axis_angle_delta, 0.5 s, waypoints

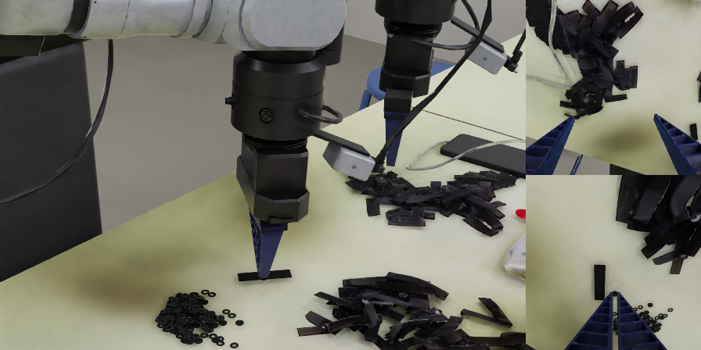R 316 37 29, 0 0 -100, 82 -58 0, 7. L 314 276 94, 0 0 -100, 49 -87 0, 103. Camera 829 -537 525, -60 66 -45, 74 67 0

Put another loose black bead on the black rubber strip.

right position: -0.2 0.4 0.1; rotation: 0.48 -0.74 0.46 0.2; gripper: 0.5
left position: 0.0 0.0 0.0; rotation: 0.54 -0.01 -0.84 0.1; gripper: 10.3
